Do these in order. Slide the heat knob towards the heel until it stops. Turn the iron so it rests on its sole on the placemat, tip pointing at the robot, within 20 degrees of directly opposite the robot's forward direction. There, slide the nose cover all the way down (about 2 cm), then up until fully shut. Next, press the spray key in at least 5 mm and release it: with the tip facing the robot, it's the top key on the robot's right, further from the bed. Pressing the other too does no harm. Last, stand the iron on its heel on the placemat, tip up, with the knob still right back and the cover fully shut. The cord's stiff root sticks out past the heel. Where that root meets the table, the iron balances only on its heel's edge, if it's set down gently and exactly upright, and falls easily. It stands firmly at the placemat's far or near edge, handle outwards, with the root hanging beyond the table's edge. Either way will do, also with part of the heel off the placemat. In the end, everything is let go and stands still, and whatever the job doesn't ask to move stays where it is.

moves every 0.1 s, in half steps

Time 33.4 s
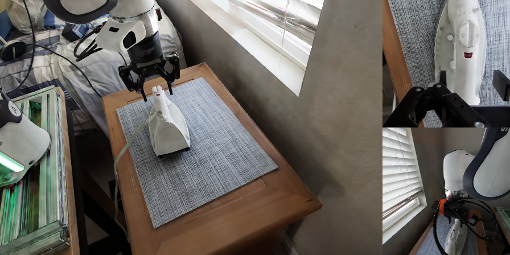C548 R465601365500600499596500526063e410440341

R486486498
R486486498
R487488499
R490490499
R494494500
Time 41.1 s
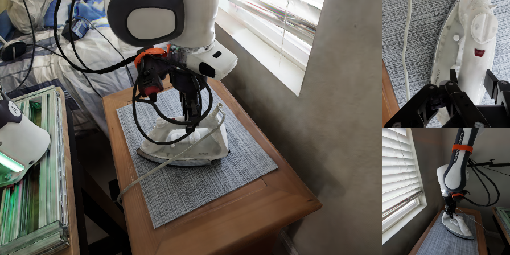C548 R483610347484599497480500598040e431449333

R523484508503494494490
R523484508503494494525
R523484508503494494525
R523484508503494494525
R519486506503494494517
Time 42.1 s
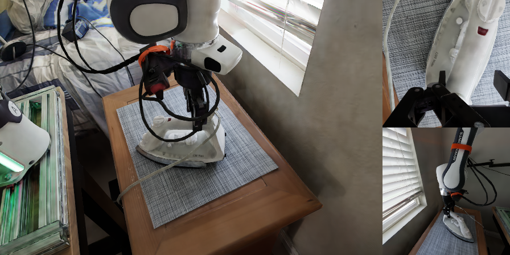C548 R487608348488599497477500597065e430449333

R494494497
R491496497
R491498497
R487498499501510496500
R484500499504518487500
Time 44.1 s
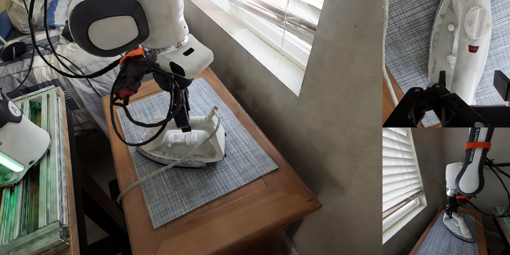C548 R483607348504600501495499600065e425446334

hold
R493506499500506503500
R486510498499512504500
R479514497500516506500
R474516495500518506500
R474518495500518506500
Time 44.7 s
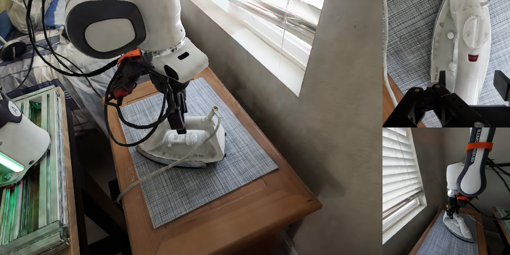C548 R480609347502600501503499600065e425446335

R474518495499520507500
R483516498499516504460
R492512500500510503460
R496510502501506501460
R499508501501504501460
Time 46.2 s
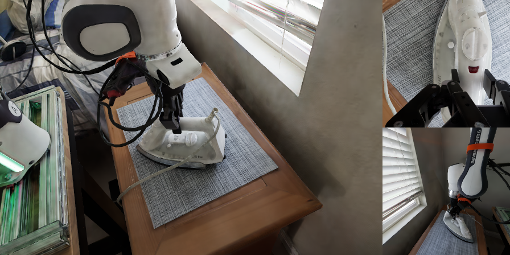C548 R477610347500600500511500599035e425446335

R473440488
R458422480
R451406474
R451392468500498494490
R458380466500498492490
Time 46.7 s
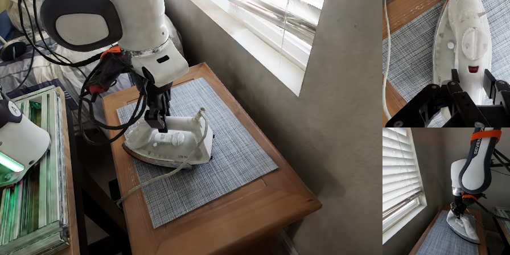C548 R469604344495600501512499599035e416442334

R463374469498498490490
R471370473497496489490
R475368474497496489490
R486392479497498489490
R495418485497498489490
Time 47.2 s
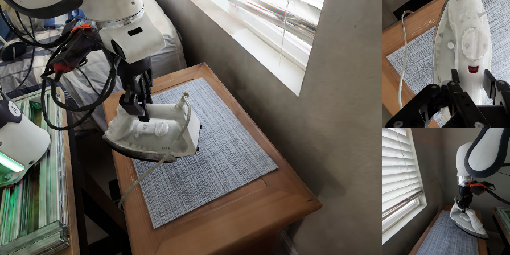C548 R463590341495600501511500599035e394436334

R504440487498498490490
R508454488498498490490
R514458491498498490490
R517460491498498490490
R518460492498498490490
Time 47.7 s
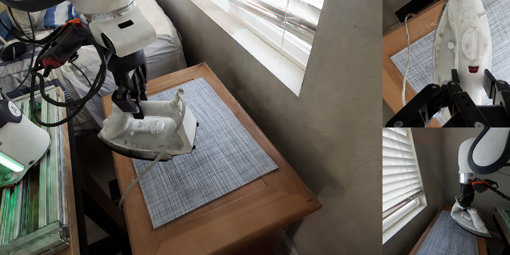C548 R461588340496600501511500599035e387436333

R518464492498498490490
R518470495500500492490
R515478498498500493490
R513488501
R511494502
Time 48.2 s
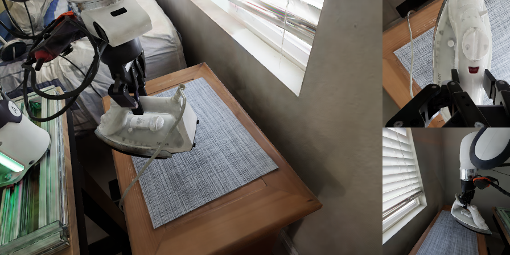C548 R462584339499600500511500599035e382436333

R509498503
R507502501
R507502501
R507502501
R507502501
R507502501
R507502501
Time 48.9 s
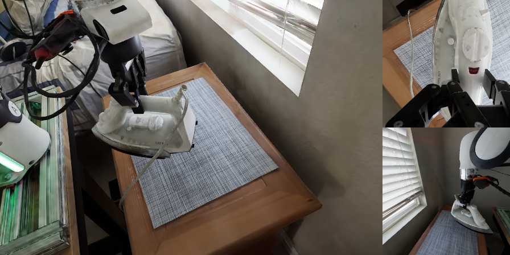C548 R463583340499600500510500599035e381436334

R506502500
R504502501
R504504501
R503504500
hold
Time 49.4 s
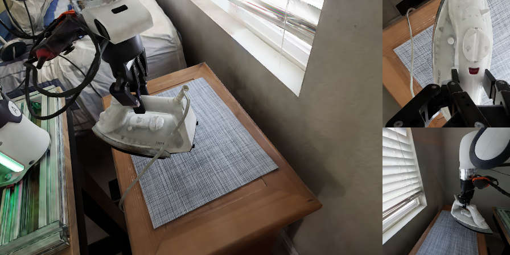C548 R463584340500600500511500599035e382436334

hold
hold
hold
hold
hold
R497504503500514500490
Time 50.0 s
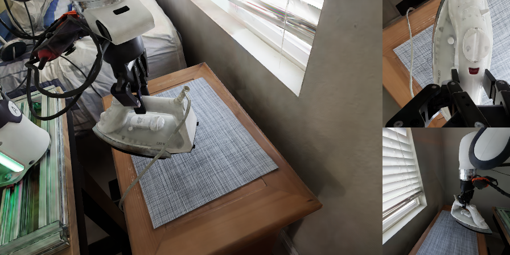C548 R464584340500600500511500599035e383436334

R497510506500530500490
R497514509500542500490
R495520512500548500490
R493522513501552501490
R489524515503554503490
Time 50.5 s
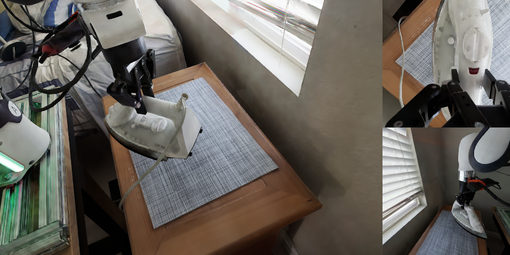C548 R465585341502600499536500593035e385436335

R486526515503556503490
R485528513502556504490
R485528513503556506490
R482530513503556506490
R482530513503556506490
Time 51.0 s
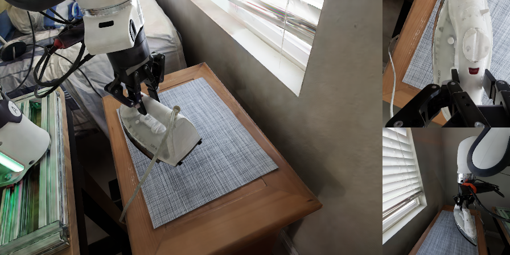C548 R465588343502600499565499576035e390436336

R481530512503556506490
R479530514503558506490
R478530512503558506490
R478530512503558506490
R478530512503556506490
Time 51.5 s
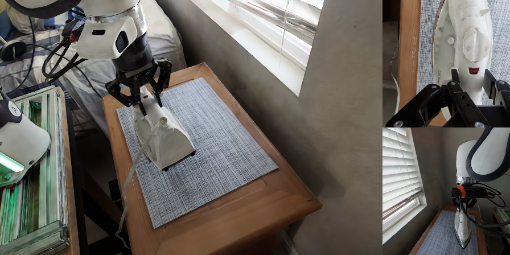C548 R465592345502600499587498550035e394436337

R479530511503556506490
R478530509503558506490
R478530509502558507490
R476530511502558507490
R476526508500540506490
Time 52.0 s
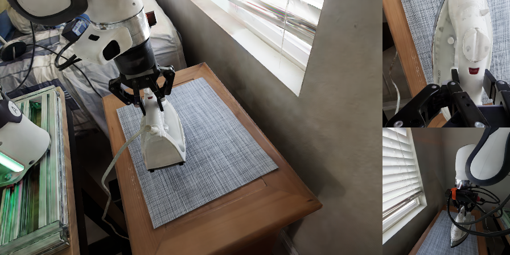C548 R465595347502600500598498518035e399437337

R478526507500540506490
R476526505500544506490
R476522502500534506490
R475524504500536506490
R476526505500542506490
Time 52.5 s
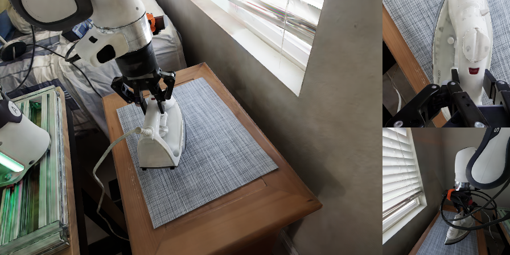C548 R465597348502600500600498495035e403438336

R475522504500534506490
R476520502500522506490
R476516499500512506490
R477512498500506506490
R476510497500504506490
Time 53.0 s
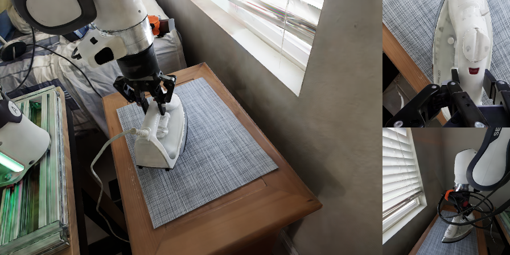C548 R465598349502600500599498485035e405438336

R476510497
R476510497
R477508498
R483504498
R489500498
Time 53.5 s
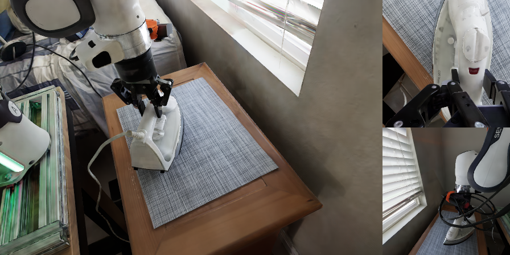C548 R462600349499600500599501483035e406438336

R496498499
R499496499
R501496499
R501496499
R501496499
R501496499
R501496499
R500496497
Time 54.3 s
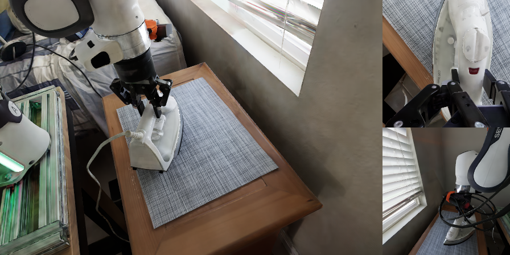C548 R462600349499600500598501483035e406438336

hold
hold
hold
hold
hold
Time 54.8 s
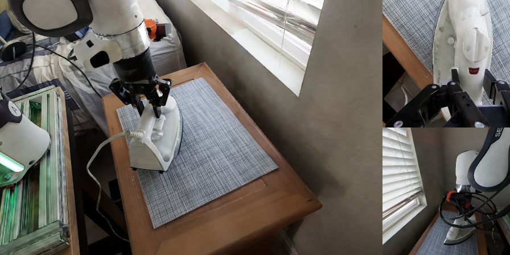C548 R462600348499600500599501483035e404438336

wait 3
R505464494500496500490
R511426488500494500490
R518390484499490499490
R523366484498488496490
R526356481498488493490
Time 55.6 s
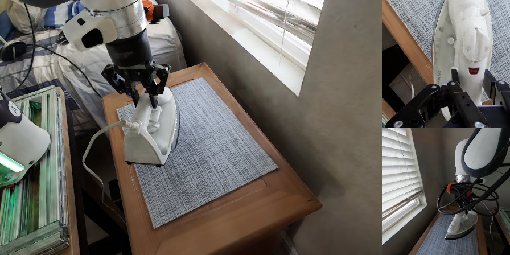C548 R463587346497600500599503488035e388436339

R523356478500490494490
R522360477500490494490
R522362477501490496490
R525364476503490497490
R526362475501490499490
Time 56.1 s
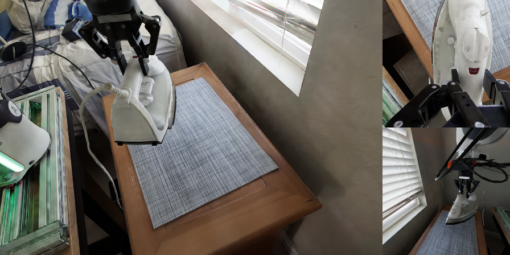C548 R465563342499600500600501494035e362440342

R525398479500492497490
R525432482
R522462485
R521478484
R522484485
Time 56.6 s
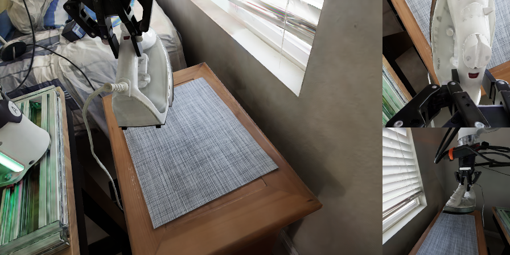C548 R465555341500600501600500497035e355442342

R522482485
R522484488
R518486495
R514492499
R509498503
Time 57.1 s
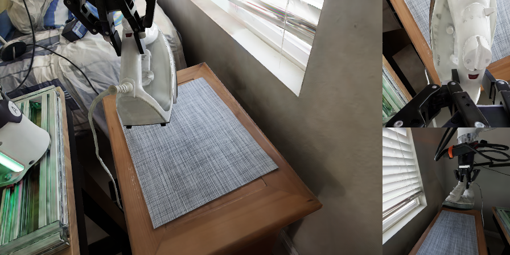C548 R467553340501600500600499498035e356442341

R504502501
hold
R497504500
hold
hold
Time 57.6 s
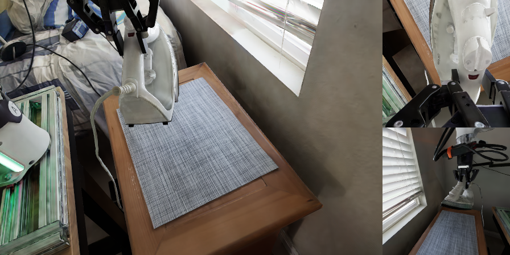C548 R468553340500600500600500498035e358441341

hold
R497502503e500500500
R498510514500504500490e504498493
R497520530500506500490e512494481
R496532551500508500490e521490468
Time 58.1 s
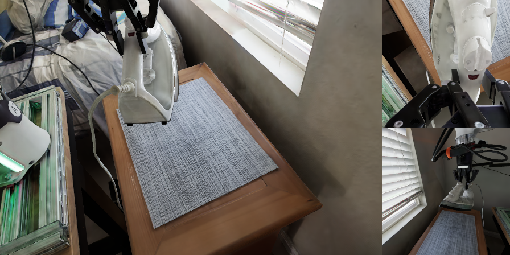C548 R468553342499600500600501495035e359441340

R496546572501512499490e534484458
R493560587501516499490e548482451
R485572598501518499490e559480451
R473582606503520500490e569480455
R462588609503520500490e574482462
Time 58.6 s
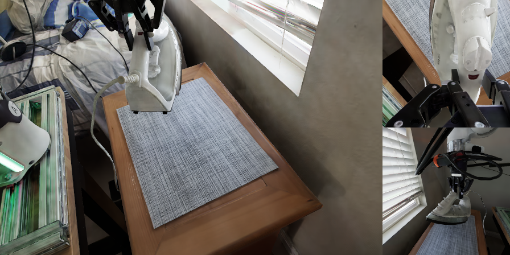C548 R466562358500600499599500485035e366438333

R450592609503522500490e578484472
R440592606501522499490e579488483
R430588599501522499490e576490494
R426584589501520499490e571494503
R424578576501518499490e563496509
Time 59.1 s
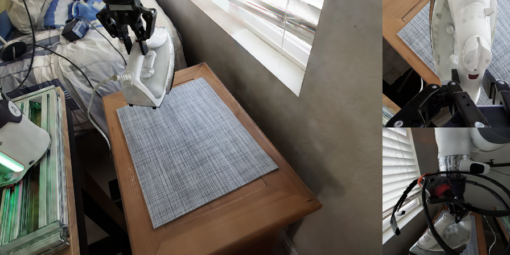C548 R456576379500600499596500472035e380436330

R426570562501516499490e554498515
R434560548501514499490e545500517
R443548535501512499490e532500516
R458536519504508498490e519500509
R472524507504504498490e509500503
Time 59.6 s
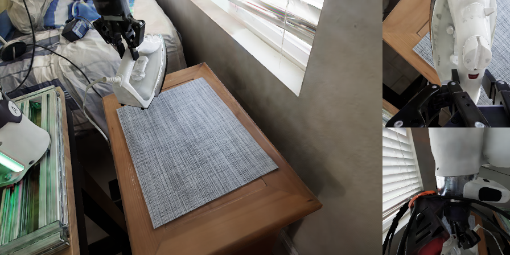C548 R447584388499600498593500464035e388436334

R481516496
R484510494
R484510494
R484508496
R483508495
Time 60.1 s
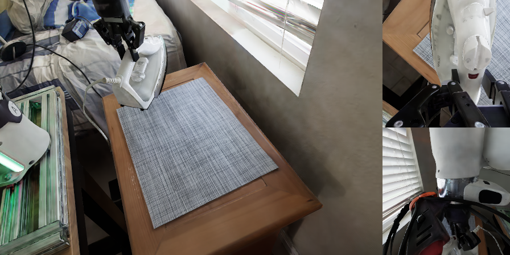C548 R447585388499600499593500464035e388436334

R483508495
R487504496
R491500497
R497496500
R501494501
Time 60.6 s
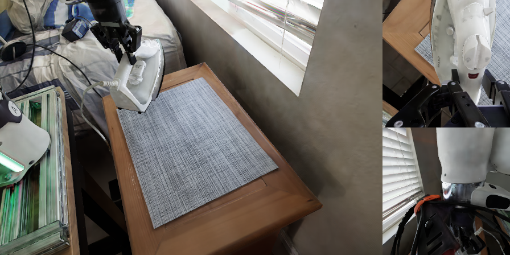C548 R445586387500600499593500464035e388436334

R501494501
R500496500
hold
hold
hold
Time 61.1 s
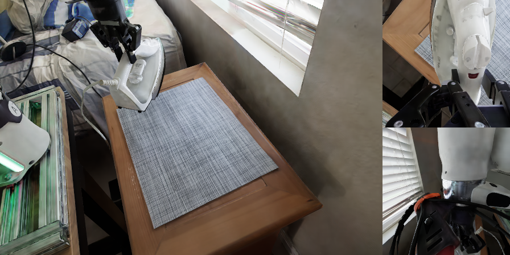C548 R445585387500600500593500463035e388436333

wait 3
R510514490487490502490
R518530478476482505490
R526544466465474506490
R537556460458472507490
R542562463456472509490
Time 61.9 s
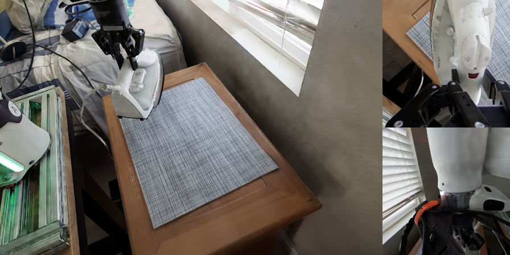C548 R446589382499599486597497476035e393436338

R544566464455472510490
R545568466452472510490
R544568464452472510490
R534562475465480508490
R524558486476488505490
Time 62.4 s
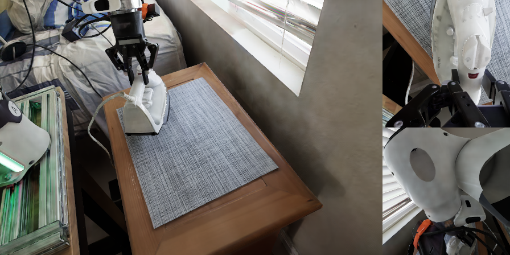C548 R452598377499594465600498492035e406440349

R515552492486494503490
R510546493490496502490
R507544493492496500490
R507544493494496500490
R507546493494496500490
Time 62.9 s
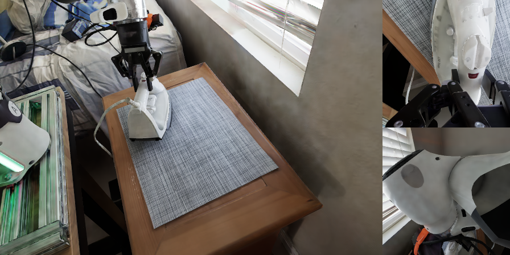C548 R453604377499592462600499493035e412444354

R505546491494498500490e527528547
R505538491494498500490e520524543
R504530493493498502490
R500522494493498502528
R500518494494498503528
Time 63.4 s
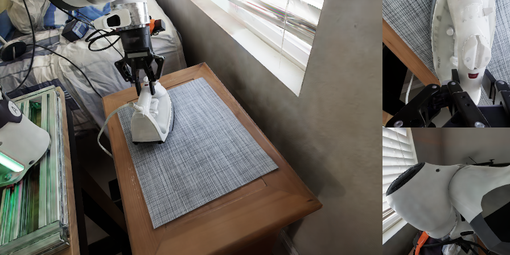C548 R454607377500592462600498494039e414446358

R500516492494498503528
R495518487494498503520
R491520486494498503510
R490520488494498503500
R493516490
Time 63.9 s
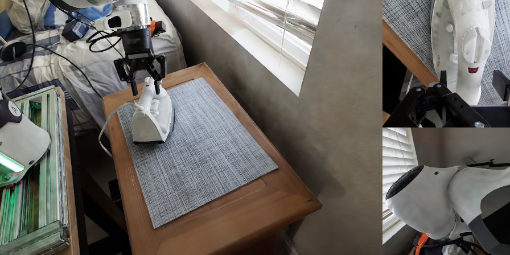C548 R453608376499592460600498494062e414446359

R497510494
R503504500
R507500501
R506498503
R504498501
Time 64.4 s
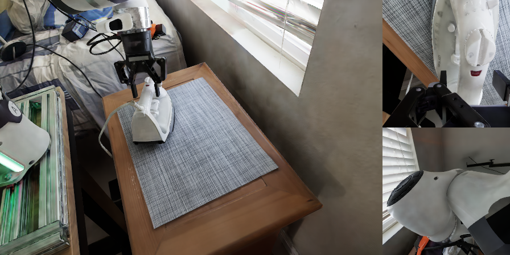C548 R453609376499591459600499495062e415447360

hold
R500460506
R501420514
R491380516504494501500
R479354516511486502500
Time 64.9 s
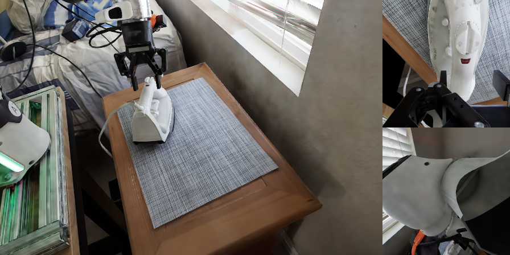C548 R456601377500591458600498496062e410444355

R459344503520472505500
R441346484527462509500
R427352470532456510500
R422356463533454509500
R419360461533452509500
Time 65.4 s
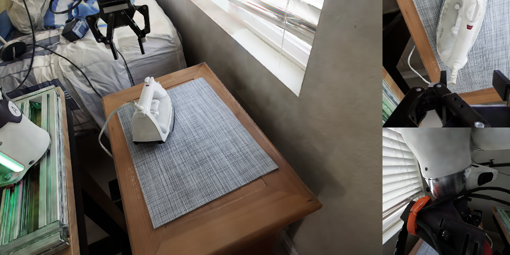C548 R451574376505595470598501520062e386437328

R416366461534450510500
R411374461533448511500
R407380462533446511500
R404390463530444512500
R401398463530442512500
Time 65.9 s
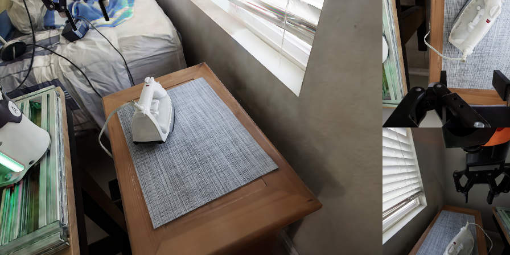C548 R440550368506598483587503549062e362450293

R398404463529442513500
R398408463526442513500e443684341
R400410464526442513500e467678363
R401410466525440512500
R427436482520456511500
